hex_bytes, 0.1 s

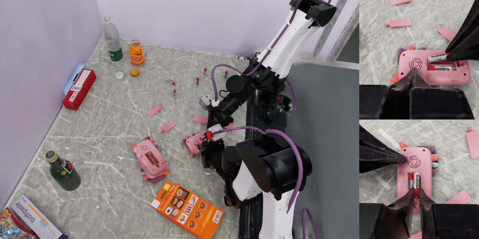R 110 796 534, -69 59 -42, -52 0 86, 9. L 75 811 478, -50 21 84, 86 -1 51, 0. Camera 850, 1 81 59, 100 -1 0

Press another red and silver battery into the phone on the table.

7EE8018068047F37F8FFF800800800800800800FFF
